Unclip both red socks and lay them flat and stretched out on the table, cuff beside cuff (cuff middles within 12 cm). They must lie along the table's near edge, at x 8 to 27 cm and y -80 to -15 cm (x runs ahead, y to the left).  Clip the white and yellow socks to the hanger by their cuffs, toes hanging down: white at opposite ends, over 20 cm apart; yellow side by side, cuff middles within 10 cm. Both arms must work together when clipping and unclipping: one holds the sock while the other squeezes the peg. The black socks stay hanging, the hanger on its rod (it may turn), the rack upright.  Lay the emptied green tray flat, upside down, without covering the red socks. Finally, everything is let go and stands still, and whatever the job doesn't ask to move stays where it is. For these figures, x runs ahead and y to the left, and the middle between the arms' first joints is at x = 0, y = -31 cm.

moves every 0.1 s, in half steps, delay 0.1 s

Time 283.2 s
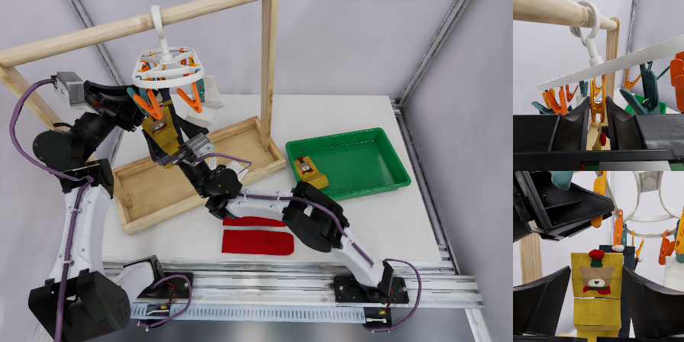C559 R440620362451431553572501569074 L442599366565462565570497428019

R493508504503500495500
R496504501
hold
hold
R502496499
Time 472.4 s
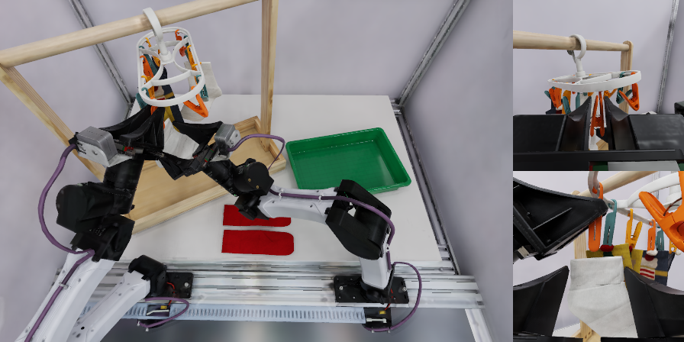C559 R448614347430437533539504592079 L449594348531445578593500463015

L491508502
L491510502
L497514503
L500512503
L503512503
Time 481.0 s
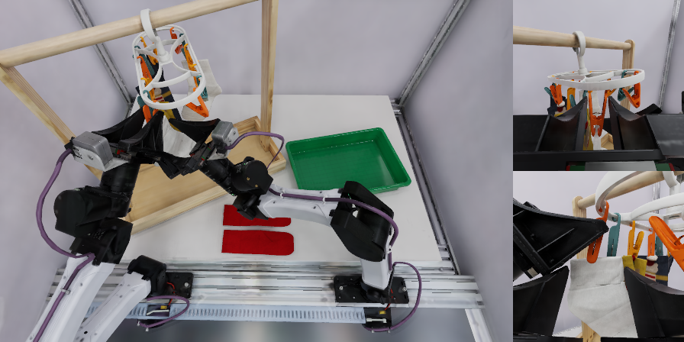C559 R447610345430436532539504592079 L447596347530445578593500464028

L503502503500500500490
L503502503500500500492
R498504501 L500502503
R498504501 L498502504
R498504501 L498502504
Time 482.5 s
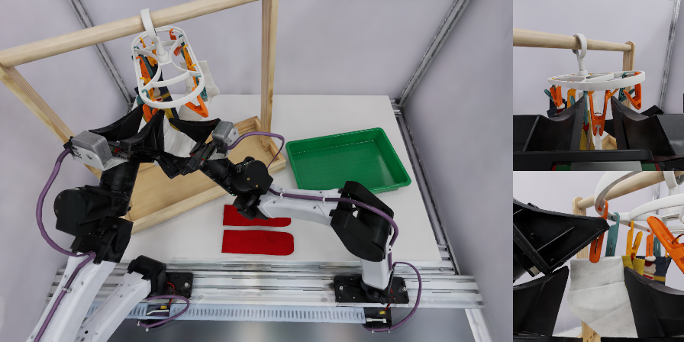C559 R447609345430436532539504592079 L446595347530444577593499464035

L501504502
hold
hold
hold
L496502493497500503500
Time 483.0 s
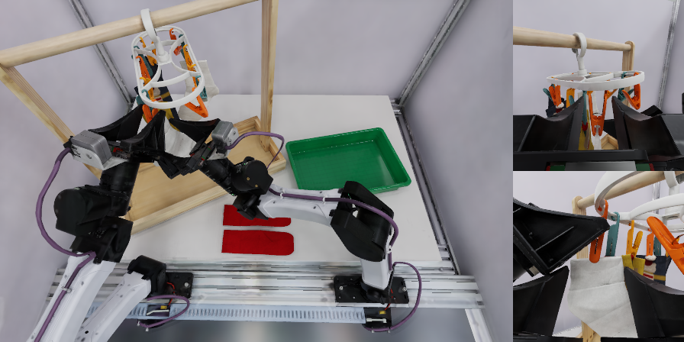C559 R447610345430436532539504592079 L446595347530444577593499463037

L493500482495500504500
L489500472494502505500
L487496464494502502500
L484490461496502501500
L487488461496504501500
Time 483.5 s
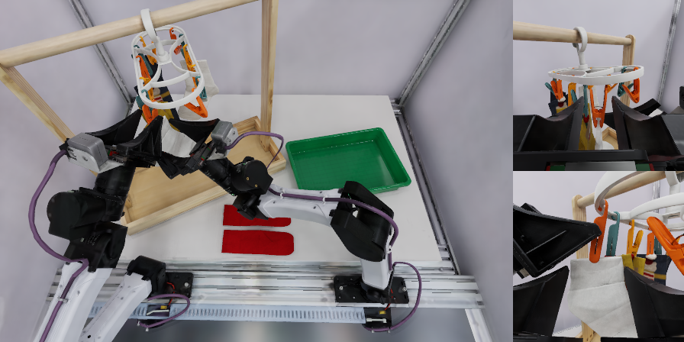C559 R447610345430437533539504592079 L445597344532449580593500463037

L488490468
L492492473496504501500
L496494474496504501500
L496492471496504501500
L494488468
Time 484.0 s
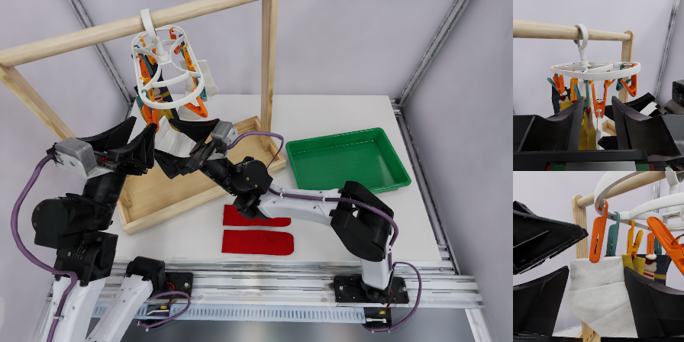C559 R447610345430437533539504592079 L443597341533453582593499462037

L494486471500502500500
L494486478
L498486483
L498486486
L498484486507500499500
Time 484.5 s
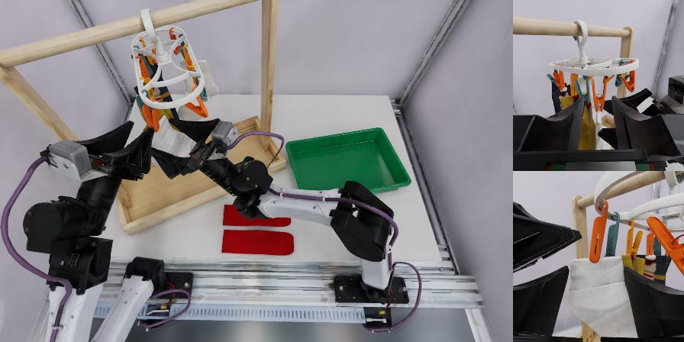C559 R447610345430436533539504592079 L442598339534457583592499461037

L497480484509500498500
L497480487509500498500
L496482490507500499500
L498486494507500499500
L499490496
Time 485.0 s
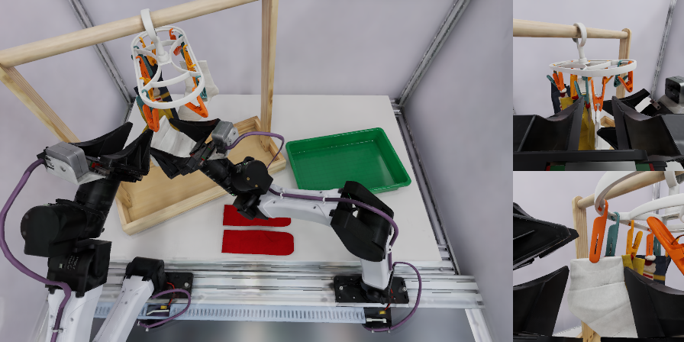C559 R447610345430436532539504592079 L442597337535455583592499461037

L500494497
hold
hold
L501506504
L500508506
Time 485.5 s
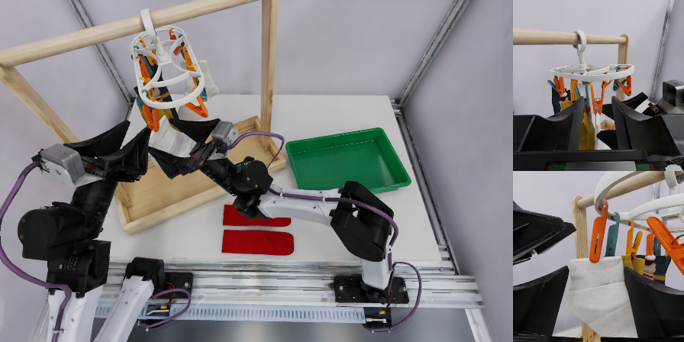C559 R447610345430436532539504592079 L442595336535452581592500460037

L500508506
L501508504
L501508504
L501508504
L501508504
L501508504
L501508504
L501508504
L501508504
L500508503
L501504502
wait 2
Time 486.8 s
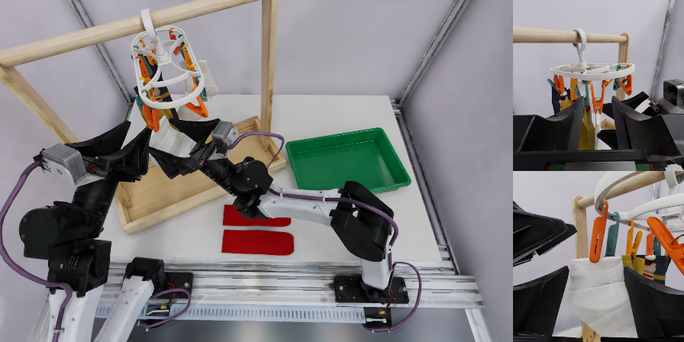C559 R447610345430436532539504592079 L442595337535453581592500461037

hold
R501504502
R501506502
R501510502
R500510503
R500512503
R498514501
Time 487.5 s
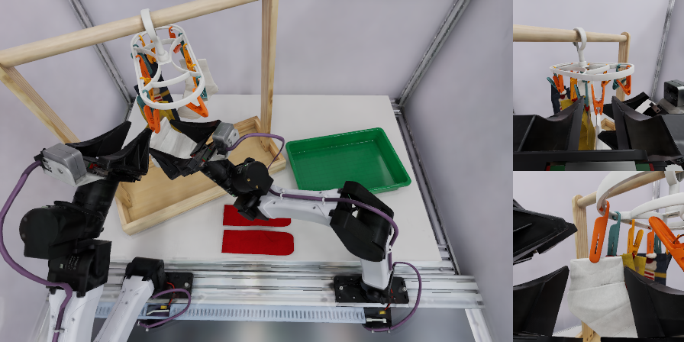C559 R447610345430436532539504592079 L442596337535453581592499461037

R496514501
R496514501
R494512502
R494512502
R493512501
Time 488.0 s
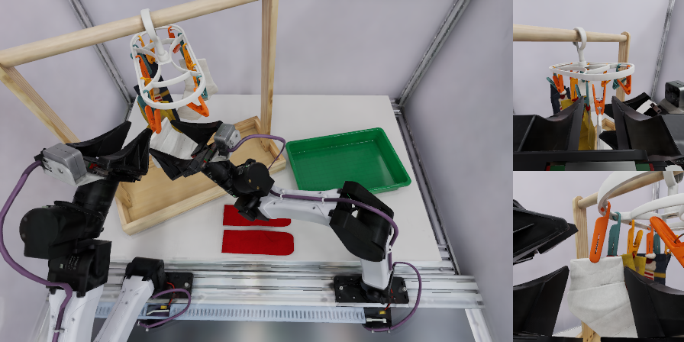C559 R448611345431436532539504592079 L442596337535454581592499461037

R493512501
R494512502
R494512502
R494512502
R493512501
R494512502
R494512502
R496510501
R497506500
hold
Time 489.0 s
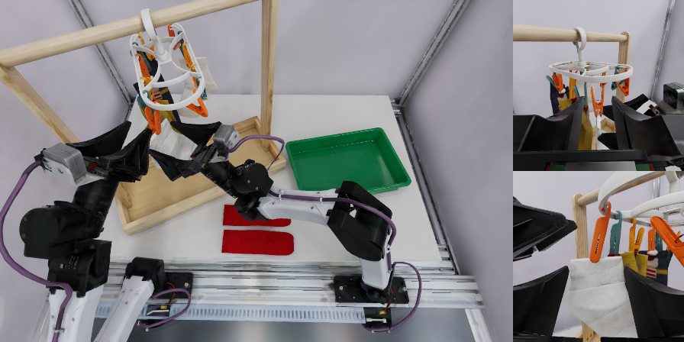C559 R447612345430436532538505592079 L442596337535454581592499461037

hold
hold
hold
hold
hold
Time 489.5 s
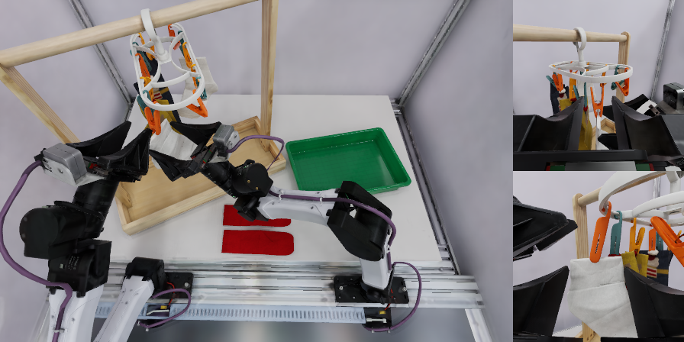C559 R447612345430436532538504592079 L442596337535454581592499461037

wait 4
R498496501
R500494503
R500490503
R501488504
R501488504500500500514
R501488504500500500508
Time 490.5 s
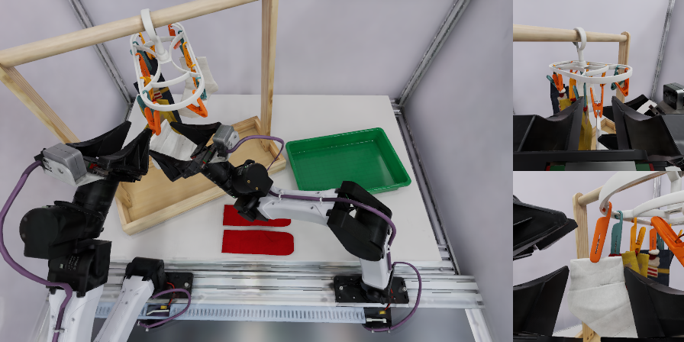C559 R447612345430436532538504592079 L442596337535454581592500461037

R501488504500500500507
R502486506
R504486507
R504484507
R505482506
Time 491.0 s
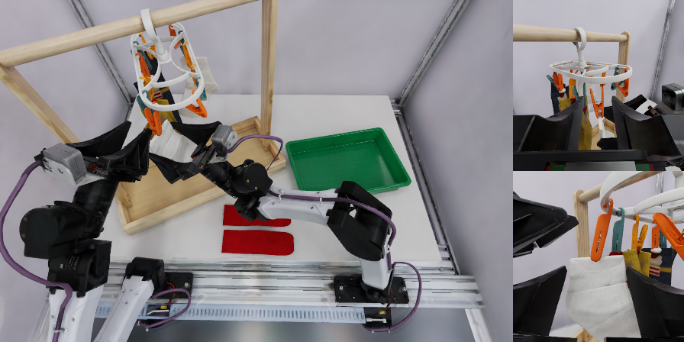C559 R446613345429438532537504593086 L442596337535454581592500461037

R505480503
R506480500
R506484498
R504488499
R504490499
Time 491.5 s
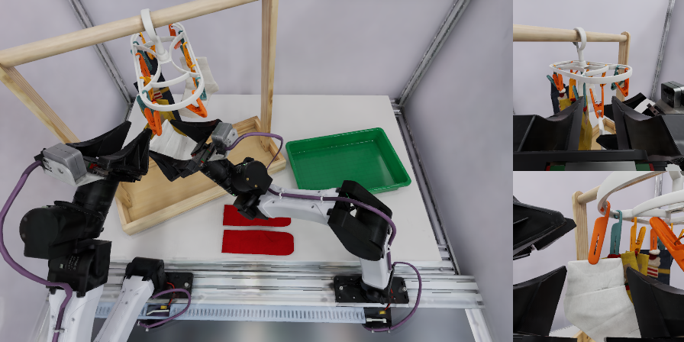C559 R446612346429437532538504593086 L442596337535454581592500461037

R504490499
R503492497
R503494497
R503494497
R503494497
R503494497
R503494497
R503494497
R503494497
R503494497
R503496497
R502496499
hold
